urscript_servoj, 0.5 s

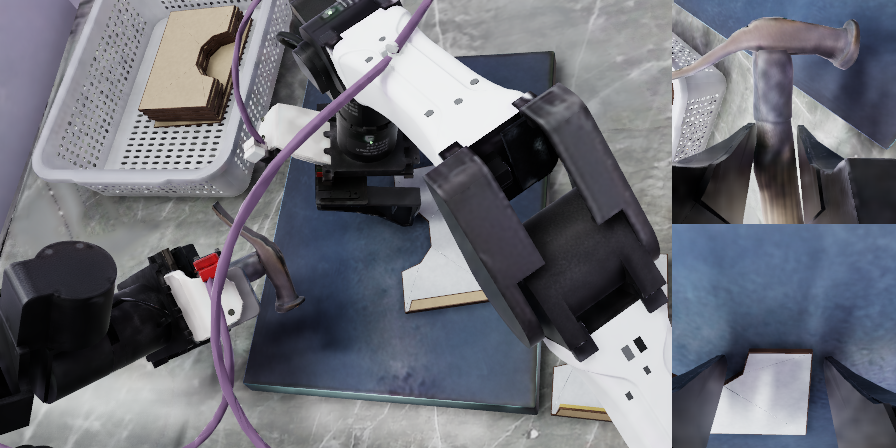R joints 38 138 122 -67 -15 -60, 369 10 40, -7 29 -95, 99 17 -2, 72. L joints -47 50 33 -25 -11 32, 217 155 127, 65 -39 -65, -76 -40 -52, 30. Camera -19 -189 717, 43 33 -84, 13 -95 -30
servoj([0.6670, 2.4102, 2.1316, -1.1611, -0.2684, -1.0457]) # right
rq_move(41) # right
servoj([-0.8133, 0.8722, 0.5699, -0.4344, -0.2003, 0.5623]) # left
rq_move(166) # left

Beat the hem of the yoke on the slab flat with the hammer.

rq_move(40) # right
servoj([-0.2015, 0.9032, 0.5873, -0.7048, 0.3761, 0.8902]) # left
rq_move(255) # left
